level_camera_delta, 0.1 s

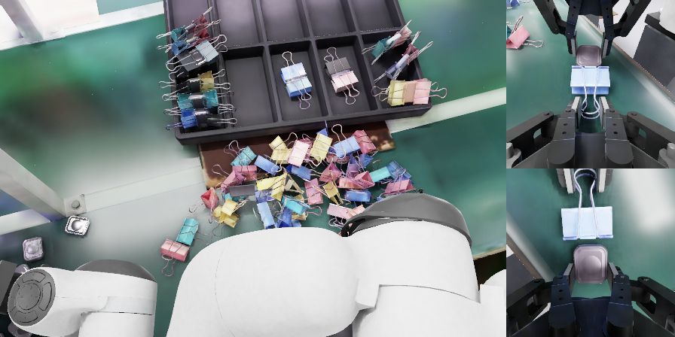R -249 901 55, 8 100 -1, 21 -1 98, 38. L -355 914 75, 79 59 -18, -20 -3 -98, 22. Camera 936, 0 93 37, 100 0 0

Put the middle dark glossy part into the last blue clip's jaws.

R480504503499498500462 L501528510503499505478
